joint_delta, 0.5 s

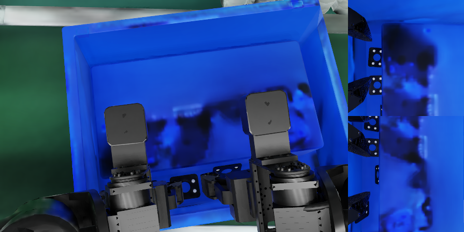R joints -55 -31 58 -85 -122 54 -72, 495 -107 109, 27 4 -96, 16 -99 0, 68. L joints -71 28 -91 -89 144 14 74, 466 46 88, 20 2 -98, 13 -99 0, 69. Camera 438 5 712, 25 -1 -97, 1 -100 2

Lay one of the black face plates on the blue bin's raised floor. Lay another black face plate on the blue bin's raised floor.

R456600559739576556636499 L510401461766533684391499
